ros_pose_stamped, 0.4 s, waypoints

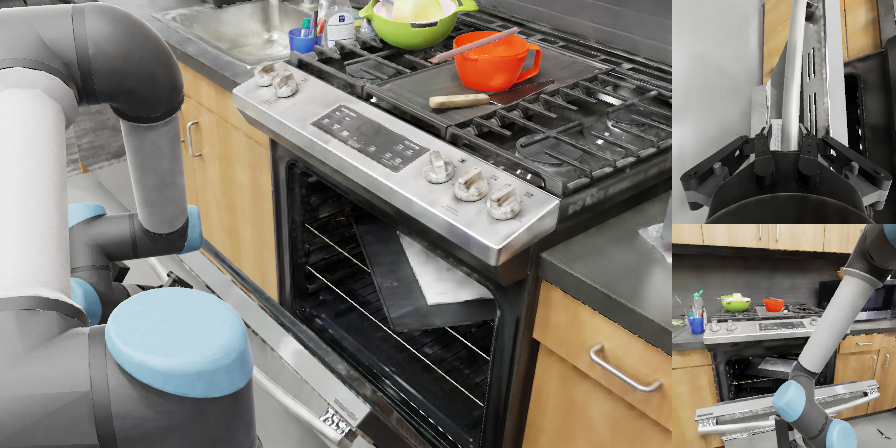R 493 393 -221, 82 -7 -57, 53 -28 80, 41. Camera -404 -338 649, 77 36 -52, 43 -90 0
pose: {position: {x: 0.4929, y: 0.3931, z: -0.2208}, orientation: {x: 0.721, y: 0.517, z: 0.350, w: 0.301}}
gripper: {position: 0.0410}

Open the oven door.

pose: {position: {x: 0.4770, y: 0.4004, z: -0.2361}, orientation: {x: 0.712, y: 0.515, z: 0.357, w: 0.317}}
gripper: {position: 0.0409}
